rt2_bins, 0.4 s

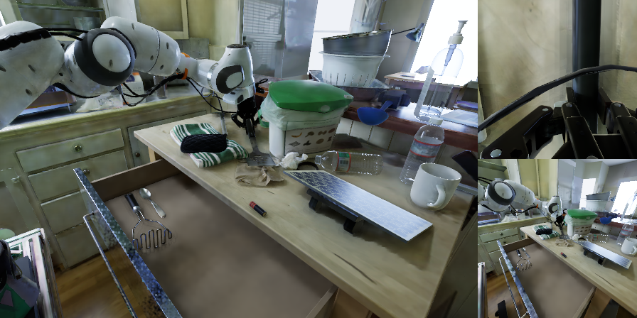R 843 170 18, 29 6 -96, 77 -61 19, 27. Camera 169 -529 389, 59 66 -46, 76 -65 2

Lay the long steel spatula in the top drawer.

0 114 132 143 128 129 127 254
